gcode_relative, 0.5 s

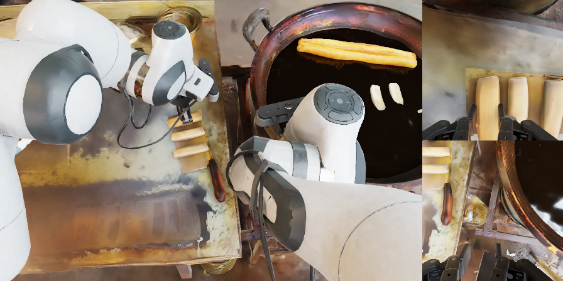R 346 -179 193, 16 5 -99, 31 -95 0, 38. L 564 68 27, -1 -3 -100, -94 -33 2, 31. Camera -3 -42 970, 47 3 -88, 6 -100 0

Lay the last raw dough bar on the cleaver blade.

T1 G91 G1 X0.0 Y0.0 Z0.0 A0.0 B0.0 C0.0 S37.6
T2 G91 G1 X-0.6 Y0.5 Z-5.9 A0.2 B0.1 C0.1 S30.2
